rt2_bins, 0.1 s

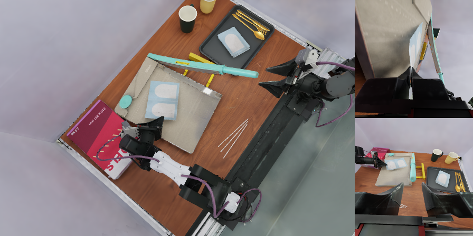R 216 -84 311, 96 18 -21, 18 -98 0, 55. L 449 223 82, 48 -75 -45, 25 -38 89, 1. Camera 268 330 954, 14 -18 -97, -78 -62 0

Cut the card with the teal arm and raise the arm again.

0 128 128 128 128 128 128 94 128 128 127 128 129 128 255
